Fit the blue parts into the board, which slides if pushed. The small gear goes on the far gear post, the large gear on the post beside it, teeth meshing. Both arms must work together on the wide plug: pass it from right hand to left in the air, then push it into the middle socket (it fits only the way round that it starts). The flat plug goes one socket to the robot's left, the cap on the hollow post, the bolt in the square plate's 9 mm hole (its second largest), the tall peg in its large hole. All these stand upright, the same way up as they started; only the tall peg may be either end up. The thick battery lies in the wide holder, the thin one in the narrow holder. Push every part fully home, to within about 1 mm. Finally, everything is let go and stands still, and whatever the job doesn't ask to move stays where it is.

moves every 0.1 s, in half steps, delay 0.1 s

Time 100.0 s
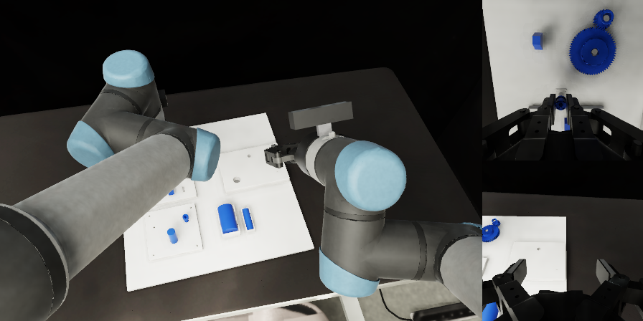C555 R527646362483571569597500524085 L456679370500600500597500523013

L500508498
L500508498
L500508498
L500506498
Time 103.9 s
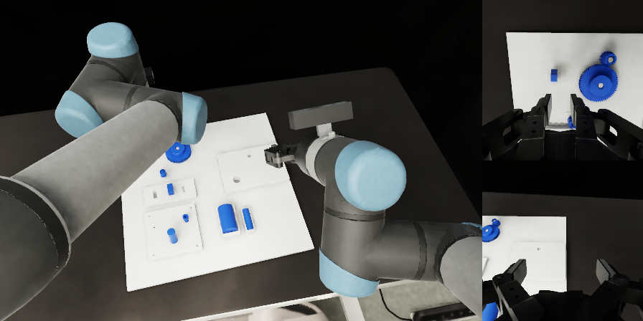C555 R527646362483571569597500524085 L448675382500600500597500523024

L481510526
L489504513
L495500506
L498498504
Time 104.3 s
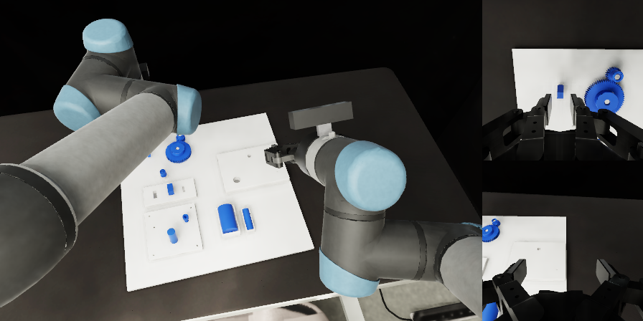C555 R527646362483571569597500524085 L445676386500600500597500523024

hold
hold
hold
hold
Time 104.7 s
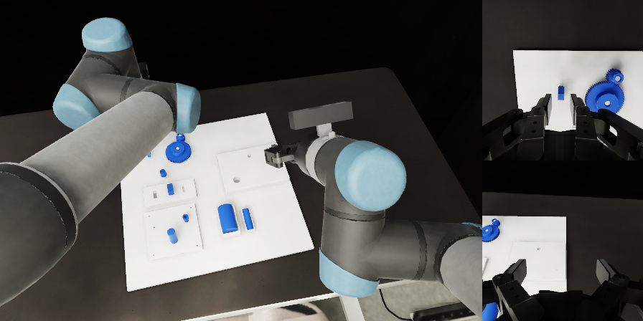C555 R527646362483571569597500524085 L444676387500600500597500523024

hold
L500504498500506500500
L500508496500512500500
L501522494500514500500
L499536492500512500500
L501542494500508500500
L500544496
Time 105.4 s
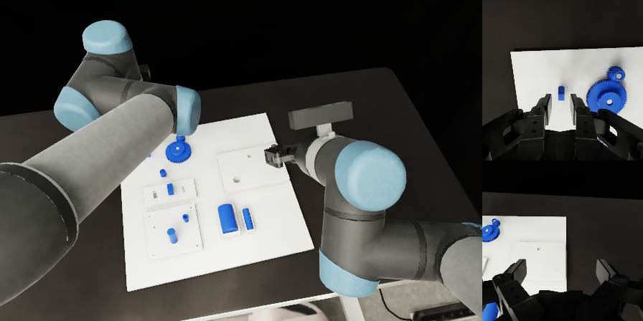C555 R527646362483571569597500524085 L444678386500600500598500518024

L500534500
L502524504
L502516504
L500510502
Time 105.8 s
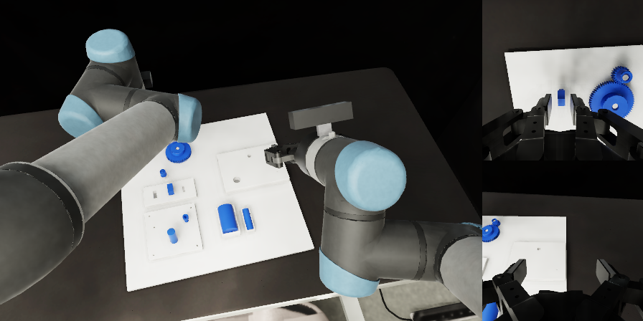C555 R527646362483571569597500524085 L444681386500600500599500517024

L500506502
hold
hold
hold
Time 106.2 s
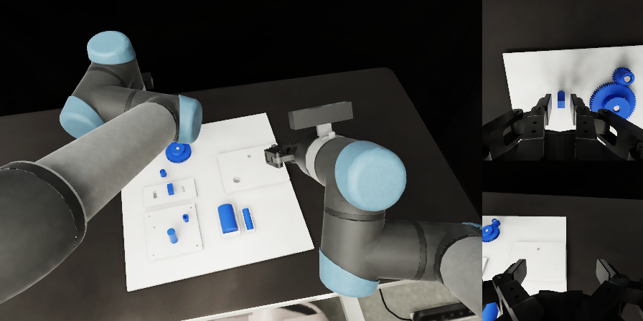C555 R527646362483571569597500524085 L444683386500600500599500517024

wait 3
L500500500500500500476
L500500500500500500476
L500500500500500500476
hold
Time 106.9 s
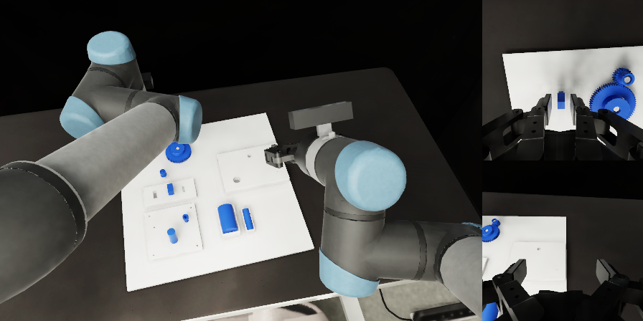C555 R527646362483571569597500524085 L444683387500600500599500517018

L500500500500500500488
L500500500500500500491
L500500500500500500491
L500486504500500500491
L501472506
L502448504
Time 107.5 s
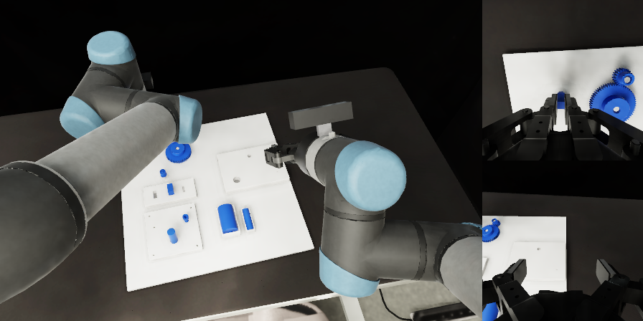C555 R527646362483571569597500524085 L444683387500600500599500517009

L502426502
L506424478
L512428455500498500491
L522446418502496500491
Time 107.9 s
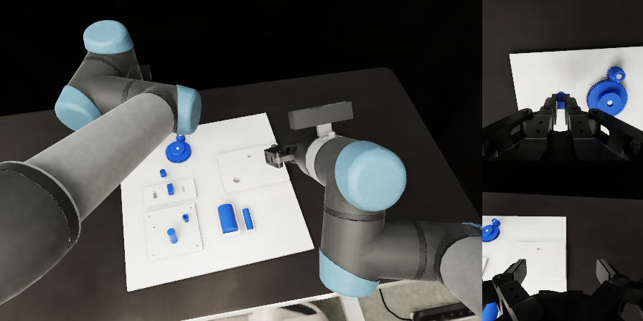C555 R527646362483571569597500524085 L444677386500600499599500517009

L531464384500494500491
L537480363500492500491
L540490351500490500491
L535514361502492500491
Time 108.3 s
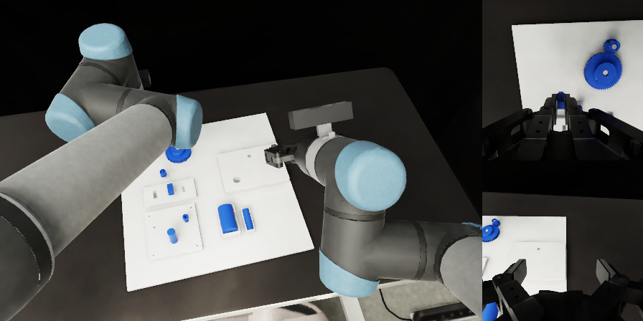C555 R527646362483571569597500524085 L447672375500600499598500519009

L532534374502492500491
L523546410
L516552441
L509538471
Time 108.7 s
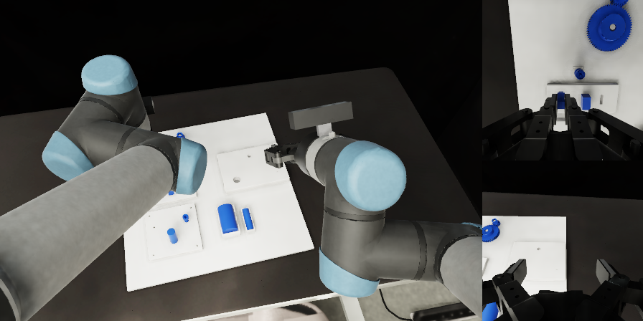C555 R527646362483571569597500524085 L451676360500600500597500522009

L507524491
L504514498
L504506500
L502504500
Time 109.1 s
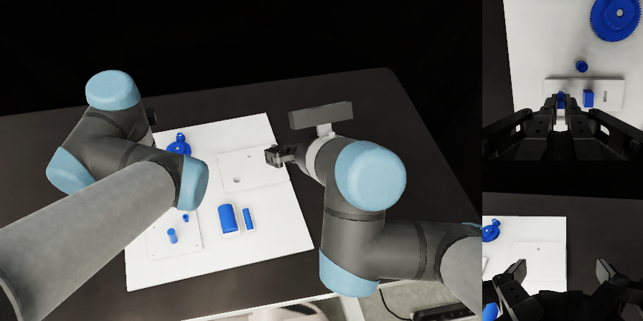C555 R527646362483571569597500524085 L452679357500600500597500523009

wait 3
L502502498
L502504498
L500506496
L500506496
L500506496
L500504498
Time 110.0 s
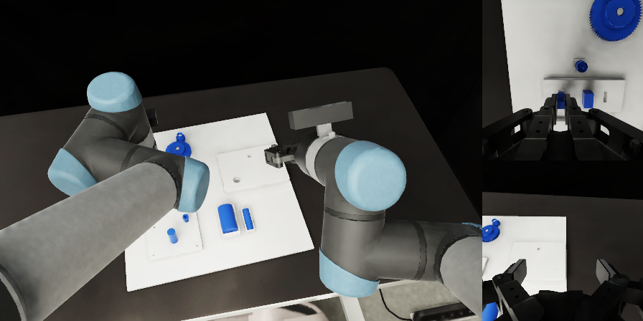C555 R527646362483571569597500524085 L452680357500600500597500523009

L500504498
L500504500
L500504500
L498504500
L498504500
hold
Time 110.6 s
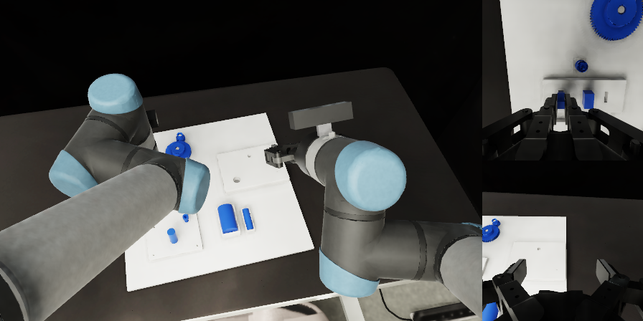C555 R527646362483571569597500524085 L452681357500600500597500523009

L500504500
hold
hold
L500504500
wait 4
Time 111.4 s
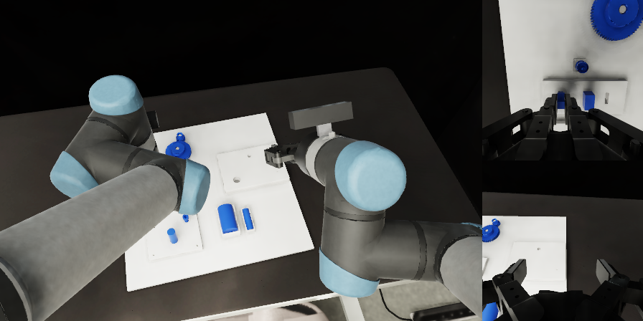C555 R527646362483571569597500524085 L452681357500600500597500523009

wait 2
L500508498
L498514496
L500514498
L500512500
L500508500
L500504500
